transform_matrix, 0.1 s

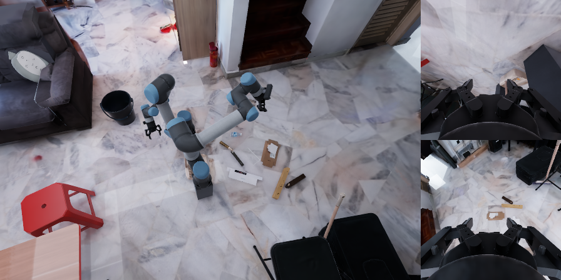R 507 -84 864, 56 -13 -82, -56 -78 -27, 85. L -290 273 285, 3 -63 -78, 94 29 -20, 85. Camera -109 -811 1923, 15 48 -87, 95 -30 0
right matrix: 0.605 -0.562 0.563 0.507 -0.608 -0.783 -0.128 -0.084 0.513 -0.265 -0.816 0.864; gripper: 0.085
left matrix: -0.353 0.935 0.033 -0.290 0.721 0.294 -0.628 0.273 -0.597 -0.198 -0.778 0.285; gripper: 0.085

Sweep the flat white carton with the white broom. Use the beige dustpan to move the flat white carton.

right matrix: 0.426 -0.683 0.593 0.601 -0.662 -0.682 -0.310 -0.203 0.616 -0.261 -0.743 0.854
left matrix: -0.392 0.894 0.219 -0.257 0.562 0.421 -0.712 0.185 -0.728 -0.156 -0.667 0.279
